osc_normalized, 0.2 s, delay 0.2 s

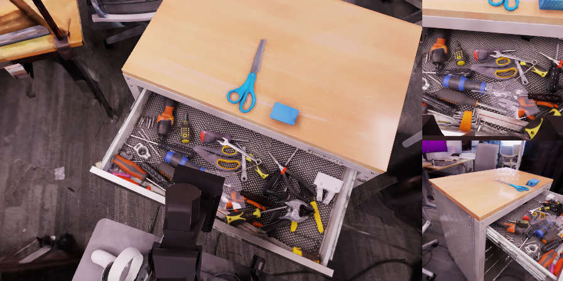R 244 85 8, 68 14 -72, 18 -98 -2, 43. Camera 148 1 763, 31 16 -94, 45 -89 0

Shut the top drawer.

[0.005, -0.055, -0.139, 0.021, -0.123, -0.028, -0.15]
